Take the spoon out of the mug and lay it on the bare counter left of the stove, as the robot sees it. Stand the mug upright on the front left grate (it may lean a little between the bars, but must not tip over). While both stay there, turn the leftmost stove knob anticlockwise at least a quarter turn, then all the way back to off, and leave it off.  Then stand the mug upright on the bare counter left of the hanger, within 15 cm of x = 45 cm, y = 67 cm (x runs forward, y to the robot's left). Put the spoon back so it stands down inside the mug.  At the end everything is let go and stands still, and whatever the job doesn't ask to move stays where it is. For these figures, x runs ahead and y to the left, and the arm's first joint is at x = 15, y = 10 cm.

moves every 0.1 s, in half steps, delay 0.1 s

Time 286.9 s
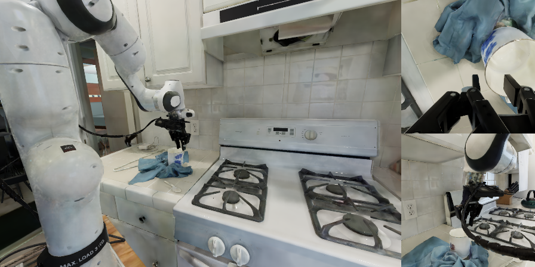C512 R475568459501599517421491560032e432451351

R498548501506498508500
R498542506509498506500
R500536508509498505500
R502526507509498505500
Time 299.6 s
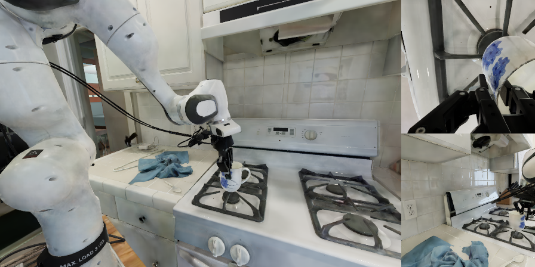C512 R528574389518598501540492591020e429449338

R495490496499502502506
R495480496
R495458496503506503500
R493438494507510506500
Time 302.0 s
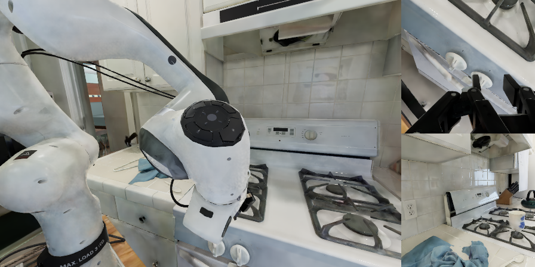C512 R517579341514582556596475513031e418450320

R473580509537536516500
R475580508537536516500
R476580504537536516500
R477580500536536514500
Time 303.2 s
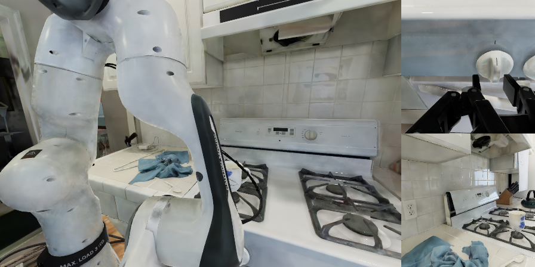C512 R505611348530558576592503461031e465460334

R536518506502504492500
R535512508502502492500
R535510508502502492500
R532506503500502492500
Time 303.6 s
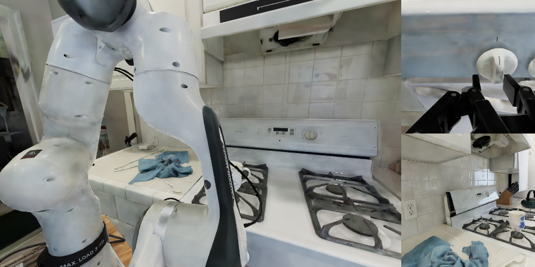C512 R506613350530558576592503461031e470462337

R531508502500502492500
R531508507500502492500
R531510507500502492500
R531510507500502492500
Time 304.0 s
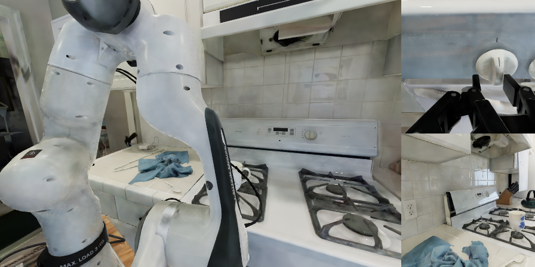C512 R506613350530558576592503461030e470463337

R531510507500502492500
R531510507500502494500
R531510507500502494500
R531510507500502494500
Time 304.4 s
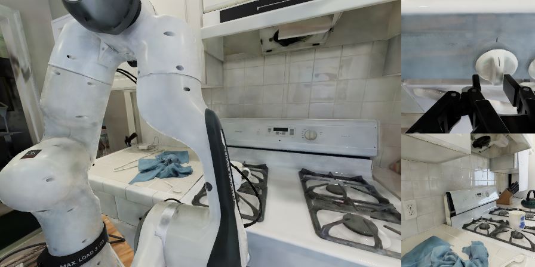C512 R506614350531557576592503461030e471463337

R531510507500502494500
R531510507500502494500
R531510507500502494500
R524500496500502494500
R518490488500502494500
R518490488500502494500
R518492488500502494500
R520494495500502494500
R521498499500502494500
R522500502500502494500
R523504506500502494500
R526508511500502494500
R526508511500502494500
R526508511500502494500
R526508511500500494500
R526508511
R526508511
R526508511
R526508511
R526508511
R518494495
R510482478
R509480474
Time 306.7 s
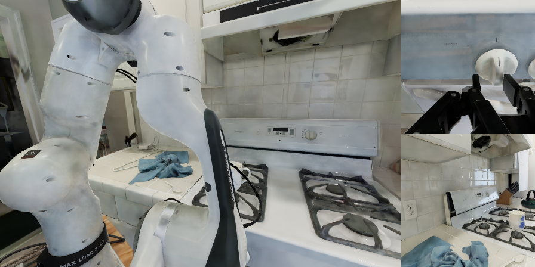C512 R506614350531557576592502461030e471463337

R510476472500502494500
R515476477500502494500
R517478484500502494500
R515482490502502494500
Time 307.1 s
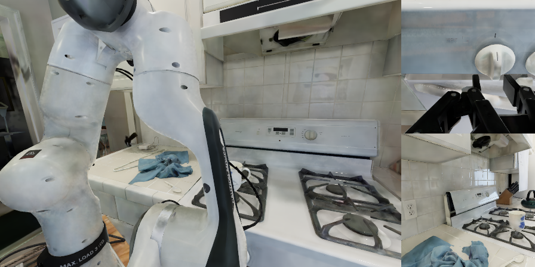C512 R506613348531557576592502461030e470463336

R515484492
R513484491
R513484491
R512486493
R510488494
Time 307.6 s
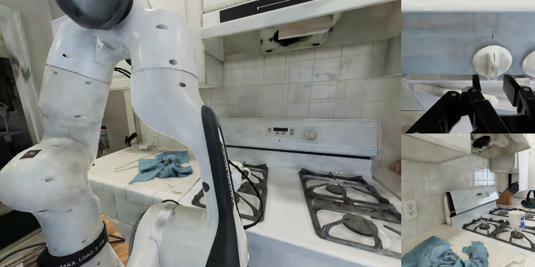C512 R506612347532557576592501461030e469462335

R507492498
R502496501
hold
hold
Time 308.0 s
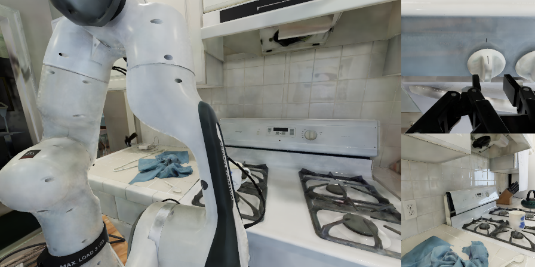C512 R508610346533556576592500460030e468461335

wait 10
R503506505
R506510510
R508516515
R509520519
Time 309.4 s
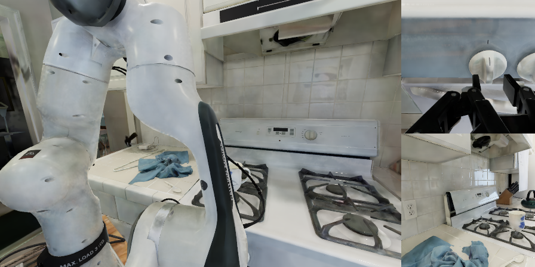C512 R507610347533556576592500461030e468461335

R514522518
R516522517
R516520511
R518520511
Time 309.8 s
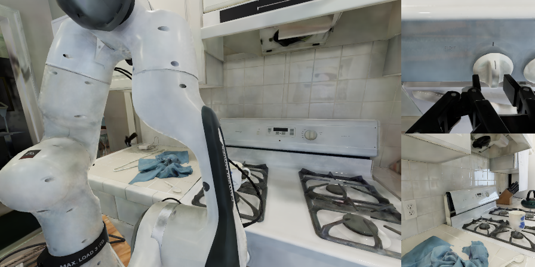C512 R507612350532555577592502460030e470462336

R520520512
R520520510
R517518507
R515516504495500496500
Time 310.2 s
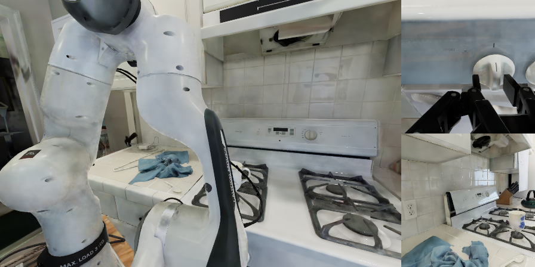C512 R508613351532555577592502460030e471463337

R514514502495500496500
R514512502495500496500
R514512502495498496500
R510512503
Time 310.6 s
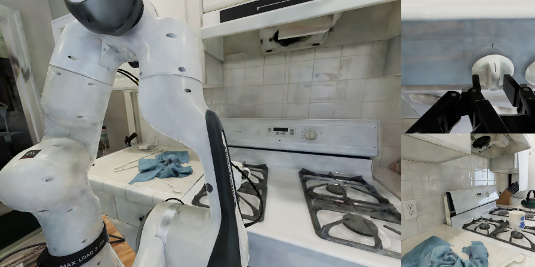C512 R509613351533555576591501460030e472464337

R506510502
R502508499
R501504498
hold
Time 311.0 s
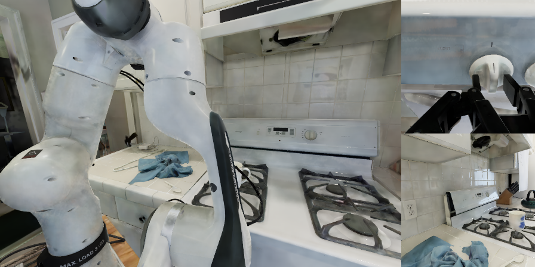C512 R510615352532556576592500461030e473465339

hold
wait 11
R500496500
hold
hold
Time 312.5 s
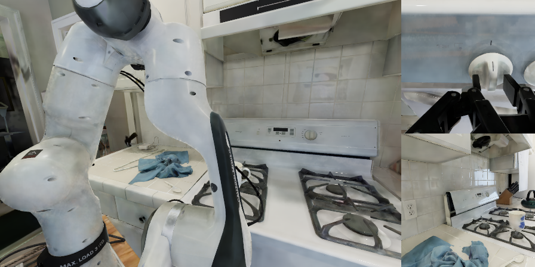C512 R510615351532557576592500461030e473465339

hold
hold
hold
R496500499502502501470
R496500499502502501470
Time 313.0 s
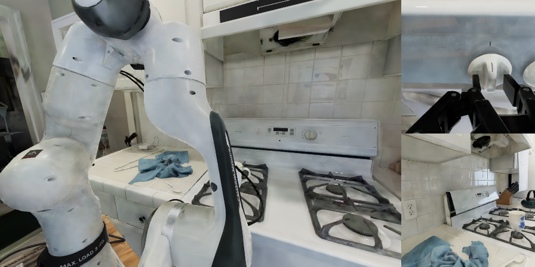C512 R510615352533557576592500461029e473464339

R498498499502502501472
R500498500500500500482
R498498501500500500489
R498498501500500500489
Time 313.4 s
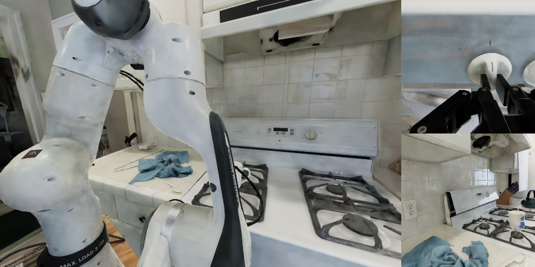C512 R510615351533557575592500460011e473464339

R498498501500500500489
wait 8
R498498501488476468490
R498498501474452437490
R498498501462432411490
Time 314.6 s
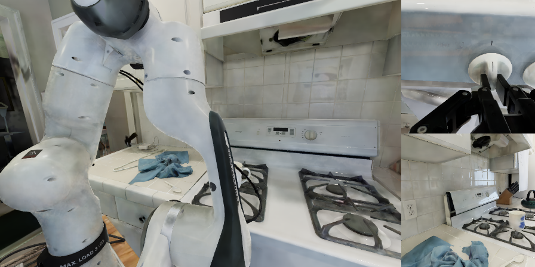C512 R510615351533557575593492465011e472464339

R498500501458422397490
R498500501455418392490
R498502499453416390490
R498502499452414389490
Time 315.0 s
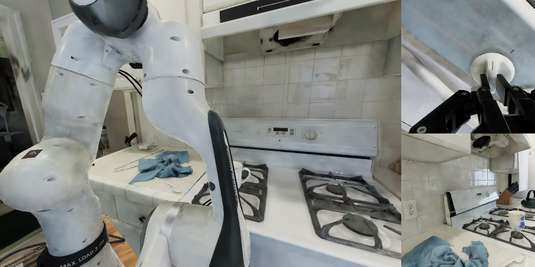C512 R510614352534557575582443506013e472464338

R498504499452414389490
R499506498452414389490
R501506498450414387490
R501506498464438420490
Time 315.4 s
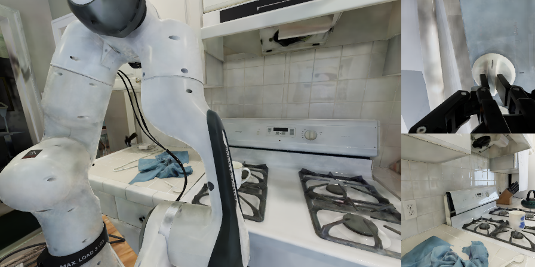C512 R509613352534556576530417548013e472464338

R503508497478462452490
R503508497490480476490
R503508497493488488490
R505508497496492493490
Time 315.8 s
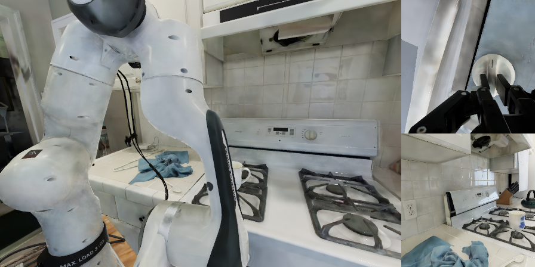C512 R509613352534556576499420560013e472464338

R505508497497492495490
R505508497497494497490
R505508497
R505508497
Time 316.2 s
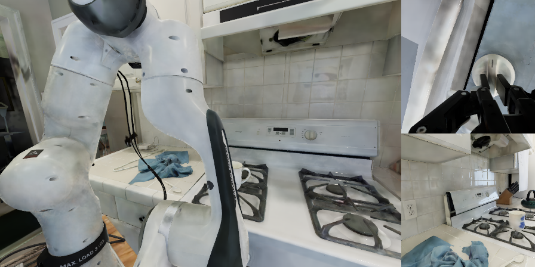C512 R509613352534556576495421561013e472464339

R505508497
R505508497
R505508497515524535490
R505508497529550568490
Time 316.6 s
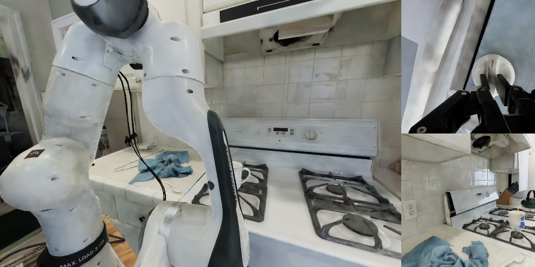C512 R509613352533556576496420560013e472464339

R505508497540570596490
R503508497545580610490
R502508499547584617490
R502508499548586619490
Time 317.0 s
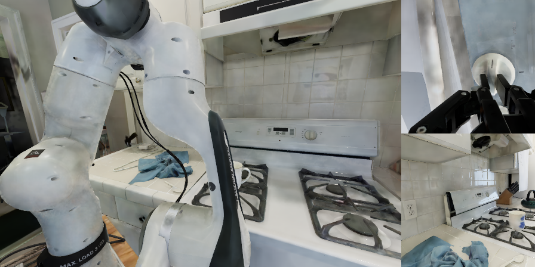C512 R509613352533556576554423533013e473464340

R500508500550588620490
R500506500550588620490
R499506502550588621490
R499504502550588621490
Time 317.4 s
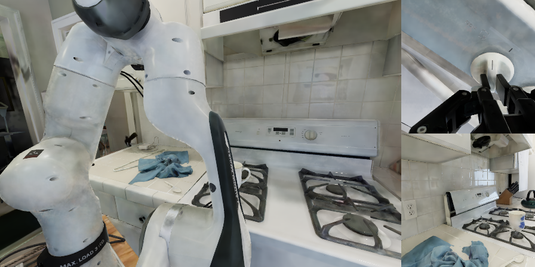C512 R510614351533556576593465485011e473465339

R499504504536564587490
R499502504523540554490
R499502504511520528490
R499502504507512519490
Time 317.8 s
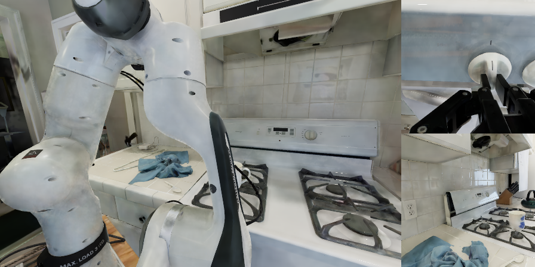C512 R510614351533556576592498461011e473465339

R499502504504510516490
R499502504505510514490
R499502504505510514490
R499502504505510514490
R499500502504506509517
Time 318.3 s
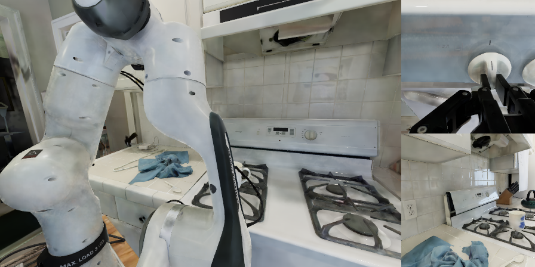C512 R510614351533556576592499461011e473465339

R499500498501502504517
R499498498501502504517
R499498498501502504510
R498494491
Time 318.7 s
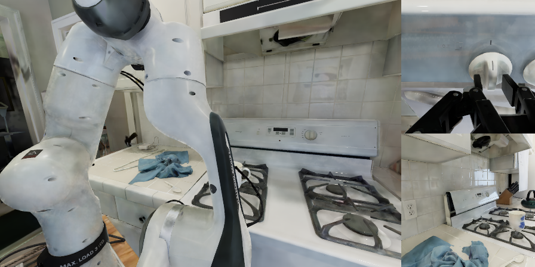C512 R509614351533556576592500461028e473465339

R496488484
R490476470499502502500
R487462457
R492440452495498496500
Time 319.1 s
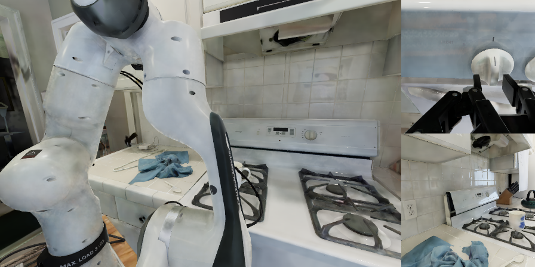C512 R507614348530557577593500463029e471463337

R498422454491492494500
R510406472488484491500
R520396489485478488500
R530392504481472485500
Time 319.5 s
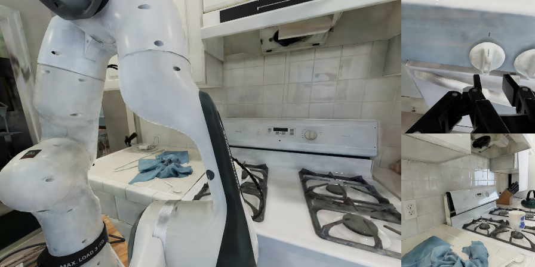C512 R507607341525560576596495472029e463458332

R534390513478468483500
R535390516476466483500
R538392514476466481500
R540394513476466481500
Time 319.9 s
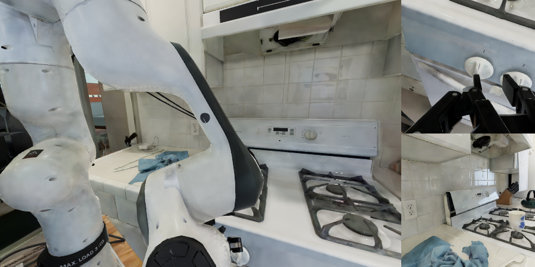C512 R510594341513568572599487495029e443451325

R541396511474466481500
R542398507474466481505
R540400505472466480505
R538404504474466481500
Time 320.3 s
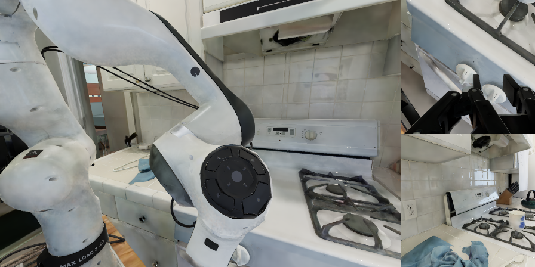C512 R515581343503576565596479520032e428450320

R535408508474466481500
R527418524476464483500
R520428539475464485500
R515444558475462485500
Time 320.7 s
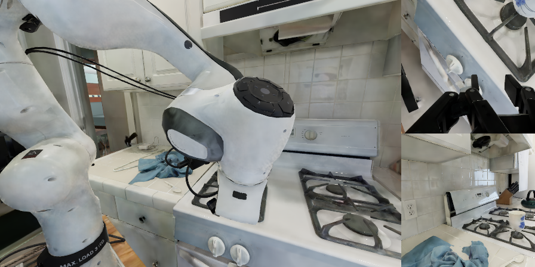C512 R521570345499584554586474543034e421450320

R513454574475462485500
R510462586475462485500
R513468591475462485500
R517470590474462482500
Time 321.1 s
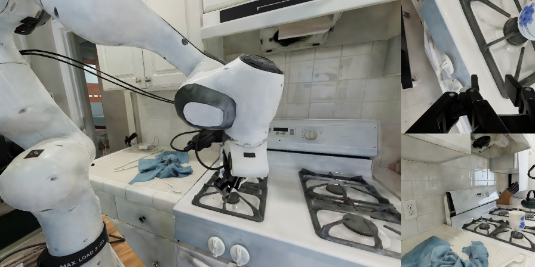C512 R522565355494591542572475565034e420450322

R519470588474462481500
R523472589472462480500
R525476590472462480500
R529480585474466481500
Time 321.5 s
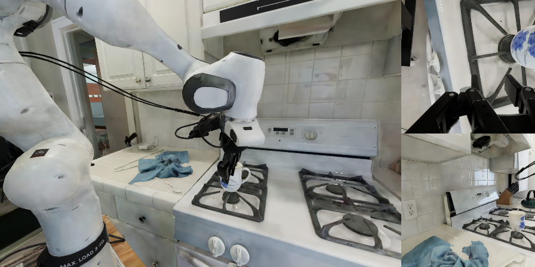C512 R523562368493596528552479583034e421449324

R529484576478470483500
R528488566481476485500
R525490544489486489500
R523494535490490491500
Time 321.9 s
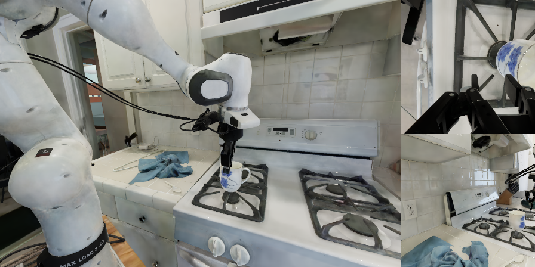C512 R524561379496599516535486593034e424449328

R523494531492492492500
R522494533492492492500
R520492534492492490500
R520492534494494490500
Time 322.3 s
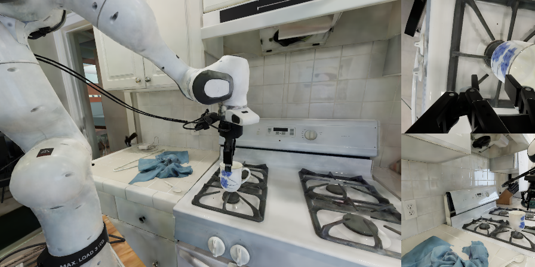C512 R526561382497599511528490595034e426449330

R517492529496496493500
R515494527496498493500
R517496528496498493500
R517496528496498493500
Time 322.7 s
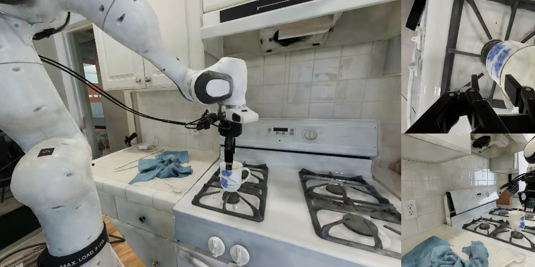C512 R527561385498600508523492597034e428449332

R516494525498500493500
R513492520500502494500
R512492516500502494500
R511490513502504494500
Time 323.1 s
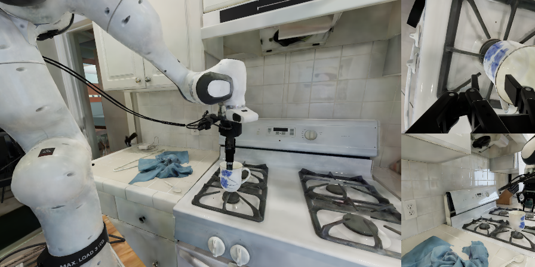C512 R527562386499600507521494598034e429449333

R511490513502504494500
R510490515502504494500
R507492512
R504494507
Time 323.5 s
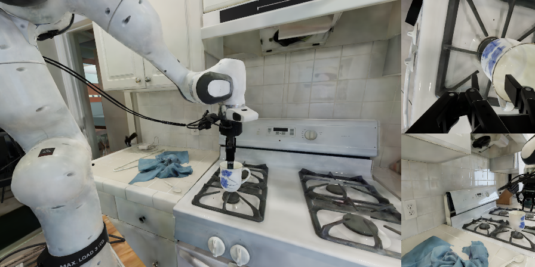C512 R528561387501600507522493597034e429449333

R502496501
R501498496
R501500496
R501500496
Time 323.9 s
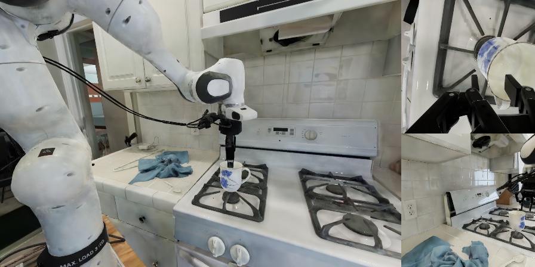C512 R529561388502600507523493597034e429449333

R501500496
hold
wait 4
R499516504496500501500
R500532506493500502500
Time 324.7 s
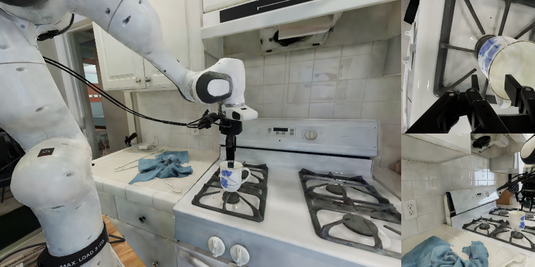C512 R529561388502600507523493597034e430449334

R500546508493500504500
R502552507493500504500
R503548505
R503540503
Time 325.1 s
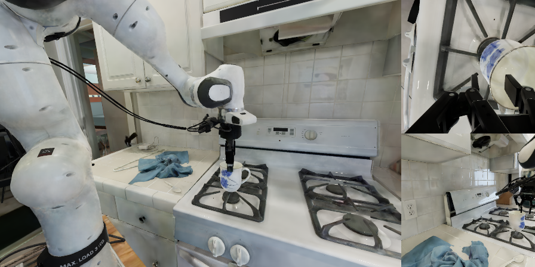C512 R528566389500600504522496597034e432449336

R503532503
R501522502
R499520502
R499520502
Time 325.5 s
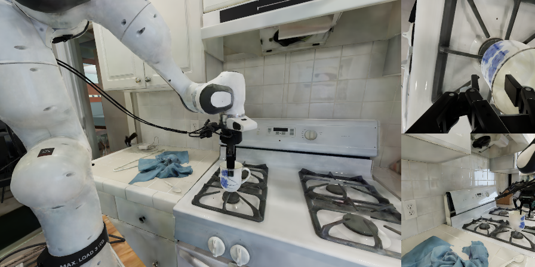C512 R529570389500600503522497598034e435450338

R498522501
R496524499
R496520499
R494516498
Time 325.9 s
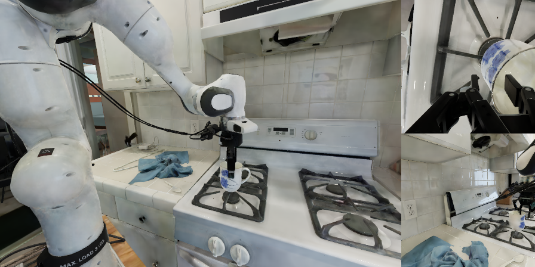C512 R530572389500600503522497598034e437450338

R494512498
R494508498
R494508498
R494508498
R494506498
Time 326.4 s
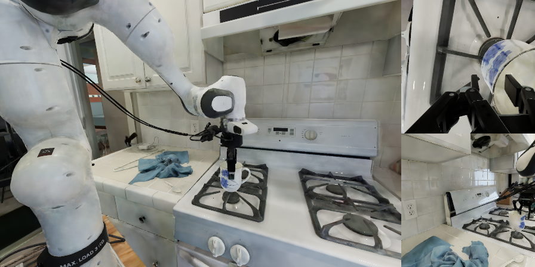C512 R530573389500600503522498598034e437450339

R494504500
R496502501
hold
hold
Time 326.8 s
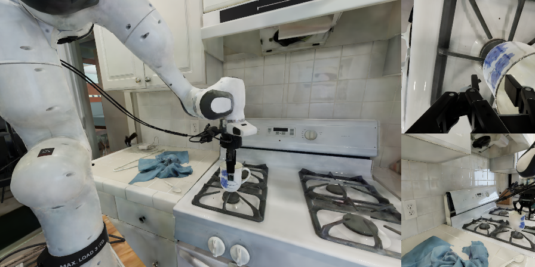C512 R529574389500600502522498597034e437450339

hold
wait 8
R500498500500500500467
R501498498500500500467
R501498498500500500469
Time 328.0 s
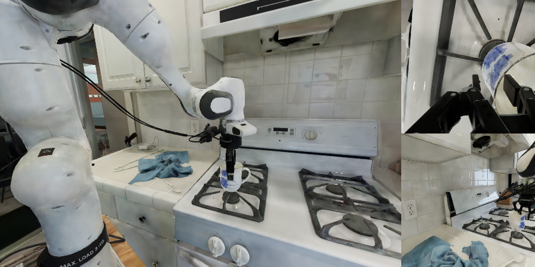C512 R529574389500600503522498597027e437450339

R501498498500500500479
R500500500500500500487
R498500499499500502495
R500500500499500502495
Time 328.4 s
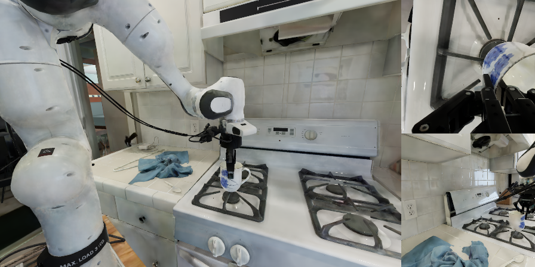C512 R529574389500600503523497597005e437450339

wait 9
R500494500
R500488500
R499466502
R500446506
R472424526501488496495
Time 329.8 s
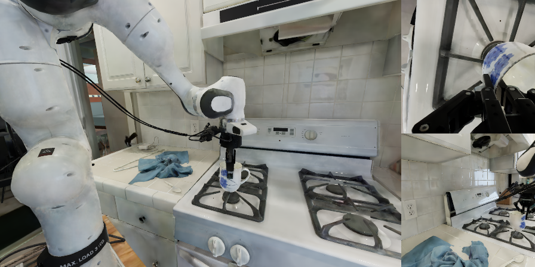C512 R528573389498600502523499597005e436450338

R442408544503476497496
R421422555503468497495
R412438557503466497496
R412458549504466495495
